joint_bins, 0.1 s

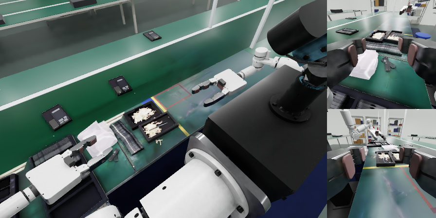R joints 112 -36 57 81 144 -71 80, 389 -238 149, 14 98 -12, 99 -14 0, 101. L joints -94 -69 57 -101 -95 106 67, 455 339 121, 30 -90 -30, -95 -32 0, 102. Camera -24 318 832, 52 -38 -76, -59 -81 -1

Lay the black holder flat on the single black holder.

done
